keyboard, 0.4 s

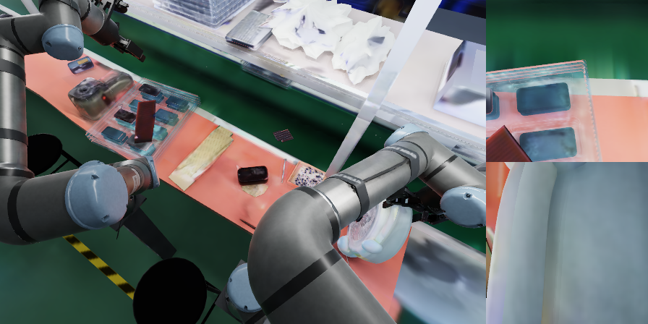R 443 706 283, -25 96 11, 88 28 -40, 86. L -367 513 761, 23 88 42, 85 2 -52, 87. Camera 944, -1 84 55, 100 1 0

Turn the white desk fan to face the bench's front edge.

R> x40
